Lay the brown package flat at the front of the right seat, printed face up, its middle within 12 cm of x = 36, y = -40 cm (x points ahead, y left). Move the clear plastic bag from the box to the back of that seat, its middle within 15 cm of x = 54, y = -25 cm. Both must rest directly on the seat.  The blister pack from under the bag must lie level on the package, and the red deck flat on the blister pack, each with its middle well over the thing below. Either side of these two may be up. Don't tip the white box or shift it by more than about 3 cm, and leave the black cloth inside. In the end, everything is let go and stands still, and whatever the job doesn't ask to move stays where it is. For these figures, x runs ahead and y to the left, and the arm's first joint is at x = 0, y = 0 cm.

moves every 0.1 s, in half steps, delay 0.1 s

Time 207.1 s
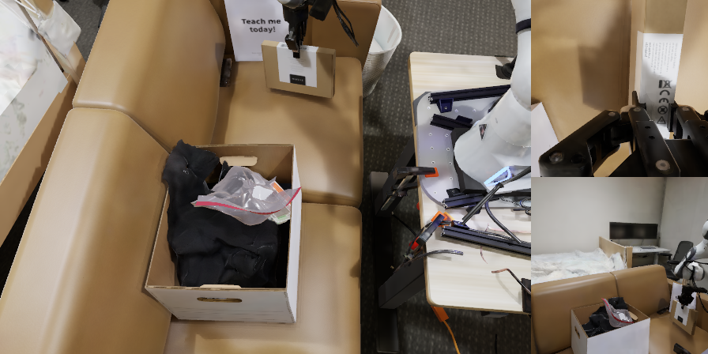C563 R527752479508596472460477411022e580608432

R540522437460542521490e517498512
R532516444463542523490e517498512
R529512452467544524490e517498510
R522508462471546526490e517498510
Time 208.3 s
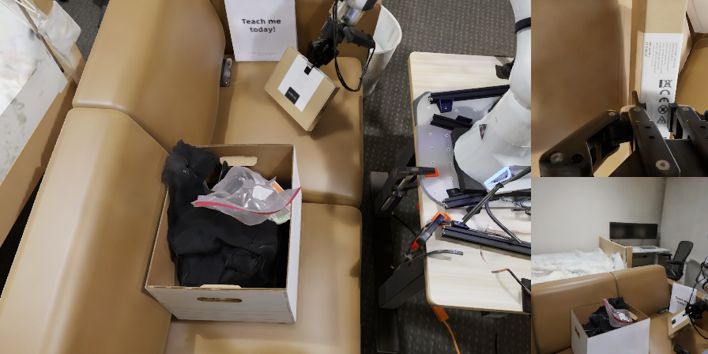C563 R534760472449575458434434463022e585611436

R520494529499540522490e515496507
R522492530500538520490e515496507
R523492530501534516490e515494507
R522492528502530514490e513494506
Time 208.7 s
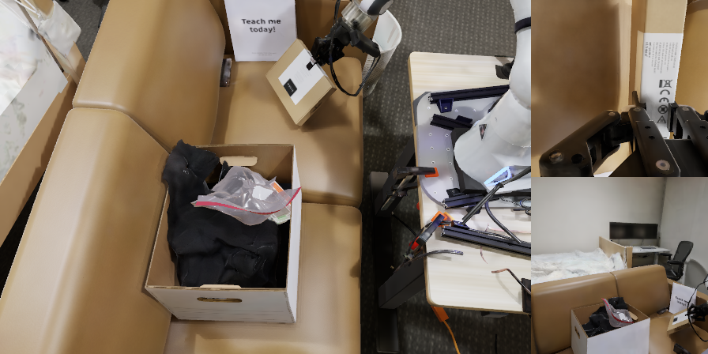C563 R535760476436571469434429474022e586611437

R521492525503526512490e513494506
R518492519501520512490e511494505
R517492512500516509490e509494504
R513492506499510506490e507494503
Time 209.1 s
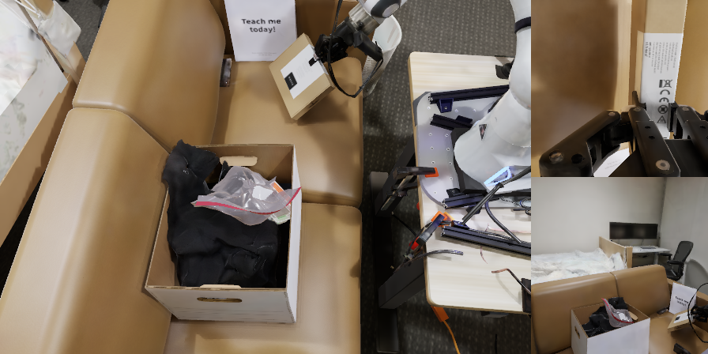C563 R537760480431569477434427479022e587611437

R512492503499508506490
R511492501499506506490
R511492501499506506490
R511492501499506506490
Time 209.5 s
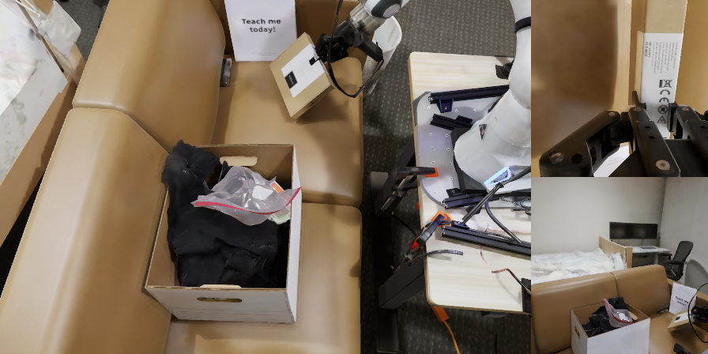C563 R537760480431568477435427480022e587612437

R511492501500506504490
R509492500
R503492499
R499492497
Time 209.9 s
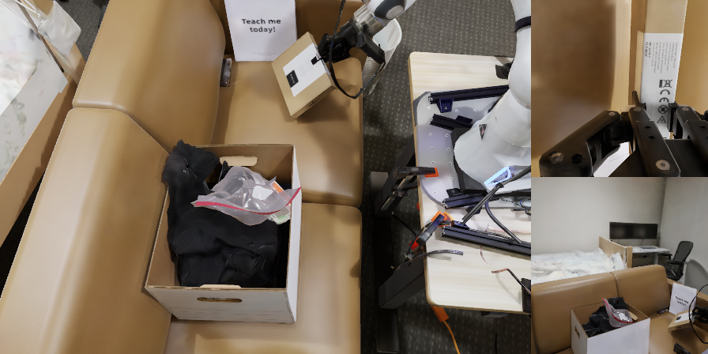C563 R539760480429567479436426482022e588611438

R496492498
R496492498
R496494498
R497496497
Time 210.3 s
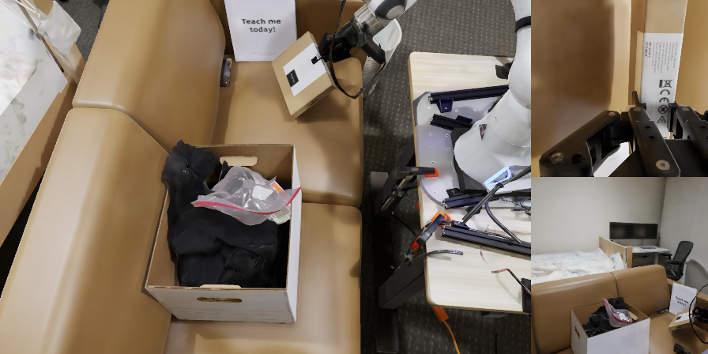C563 R538759481428567479436425482022e588611438

R497498497
hold
hold
hold
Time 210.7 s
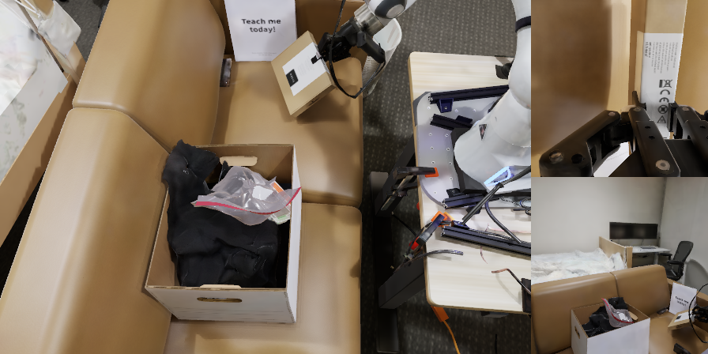C563 R538759480428567479436425482022e588610437

R502504501
R503502503
R503502503
R503518503
R503536503
R503546503
R503554503
R499558506
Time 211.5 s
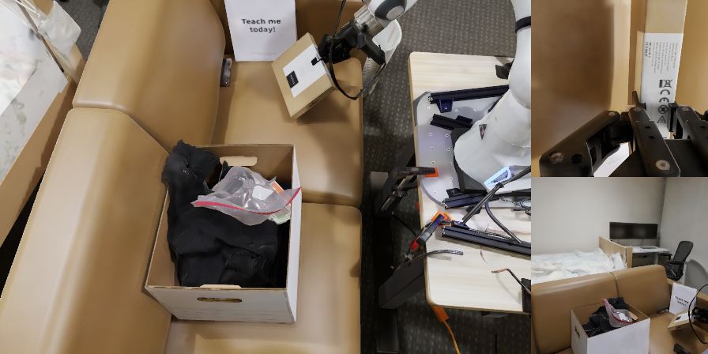C563 R539761479429567479436425482022e587612438

R497556512
R496546514
R494536513
R508542517502500501539
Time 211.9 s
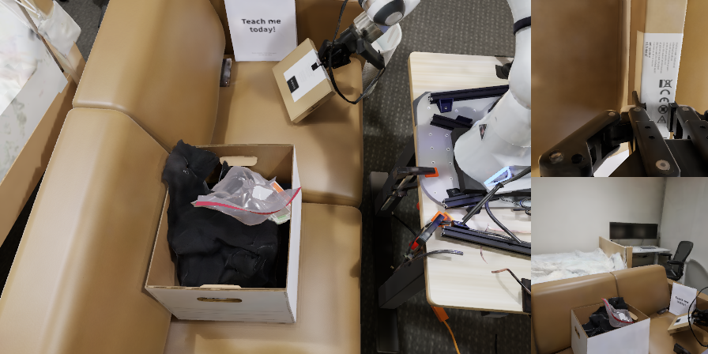C563 R539765478429567478435426483022e587615439

R521552521502500501539
R531566523502500501538
R538576524502498501529
R537586519502498501521
